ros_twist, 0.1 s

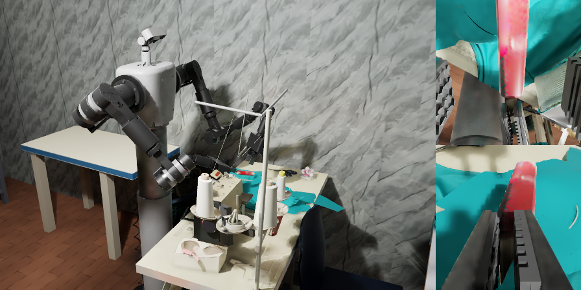R 378 175 160, 61 67 -42, 74 -67 0, 7. L 449 239 198, -29 -28 -92, 63 -77 4, 48. Camera 953 -1610 984, -33 88 -34, 94 35 0

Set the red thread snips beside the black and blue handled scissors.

right_twist: {linear: {x: 0.000, y: 0.000, z: 0.000}, angular: {x: 0.00, y: 0.00, z: 0.00}}
right_gripper: {position: 0.000}
left_twist: {linear: {x: -0.016, y: -0.012, z: -0.031}, angular: {x: 0.00, y: 0.00, z: 0.00}}
left_gripper: {position: 0.048}
